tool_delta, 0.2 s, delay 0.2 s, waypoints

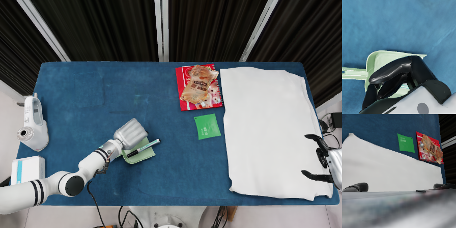R 401 651 136, -62 68 39, -4 -53 85, 100, tips -30 73 137, -36 156 139, -42 82 97, -58 80 89, -63 82 58. L -135 831 230, -1 100 1, 79 0 62, 29, tips 7 92 121, 23 116 144, 29 81 92, 42 78 76, 60 72 74. Camera 854, 0 93 38, 100 0 0

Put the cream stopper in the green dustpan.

L500500508499499500512t500499501i500502501
